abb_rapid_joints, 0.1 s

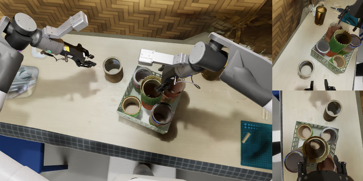R joints 119 30 -116 -94 77 48 41, 424 -4 317, 6 36 -93, 99 -14 1, 69. L joints -106 63 108 -77 -51 30 -75, 478 265 312, 8 -59 -80, -93 -34 16, 30. Camera 173 61 1010, 27 3 -96, 10 -100 0
T_ROB_R: MoveAbsJ [119.4,29.6,-115.8,-93.5,76.7,47.8,40.9], vmax, fine, tool0;
T_ROB_R: g_MoveTo 69.3;
T_ROB_L: MoveAbsJ [-106.0,62.9,107.8,-77.0,-51.4,29.7,-74.8], vmax, fine, tool0;
T_ROB_L: g_MoveTo 30.3;

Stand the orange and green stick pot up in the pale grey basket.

Stop;
